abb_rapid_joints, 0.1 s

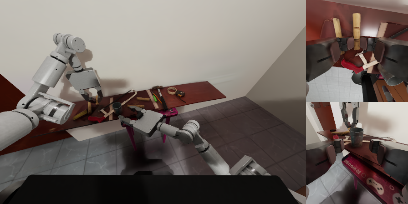R joints 122 -87 -128 -92 41 42 -17, 523 199 65, 56 79 -27, 81 -58 -2, 97. L joints -155 -80 119 -67 -33 119 -47, 649 464 61, 7 4 -100, 36 -93 -1, 19. Torso joints 97. Base. Camera 59 0 633, 71 0 -70, 0 -100 0
T_ROB_R: MoveAbsJ [122.1,-87.1,-128.2,-91.9,40.9,42.2,-16.9], vmax, fine, tool0;
T_ROB_R: g_MoveTo 96.8;
T_ROB_L: MoveAbsJ [-154.5,-80.3,119.0,-67.1,-32.5,119.1,-47.3], vmax, fine, tool0;
T_ROB_L: g_MoveTo 18.9;
Set_torso [96.9];
Set_base [0.0,0.0,0.0];

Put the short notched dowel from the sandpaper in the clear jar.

T_ROB_L: MoveAbsJ [-154.5,-80.4,118.6,-67.1,-32.5,119.2,-47.3], vmax, fine, tool0;
T_ROB_L: g_MoveTo 18.7;
